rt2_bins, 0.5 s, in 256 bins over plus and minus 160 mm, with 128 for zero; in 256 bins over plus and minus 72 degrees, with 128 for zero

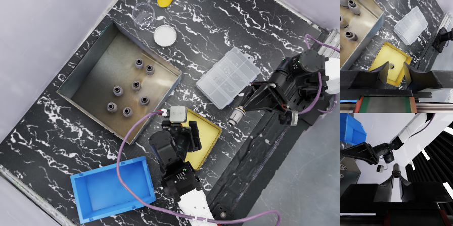R 182 -40 309, 4 99 11, -48 -8 87, 18. L 269 73 146, 23 -74 -63, -78 -53 33, 47. Camera 274 166 1027, 8 -11 -99, -80 -59 0

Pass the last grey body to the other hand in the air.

0 151 147 123 95 168 117 255 113 147 193 79 96 123 122
